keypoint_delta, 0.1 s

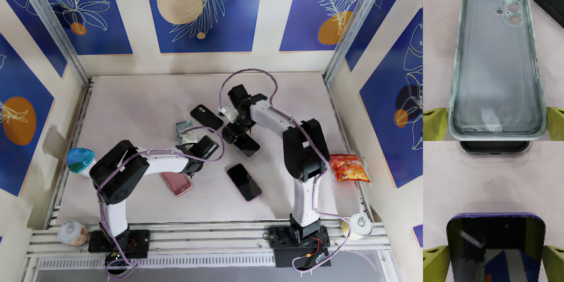R 84 886 562, -19 96 19, 72 0 70, 71. L -99 915 507, -17 70 70, 97 2 23, 75. Camera 952, -1 86 51, 100 1 0

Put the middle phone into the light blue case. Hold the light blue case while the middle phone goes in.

R484489499513501528504499492 L512482473516482505542496527
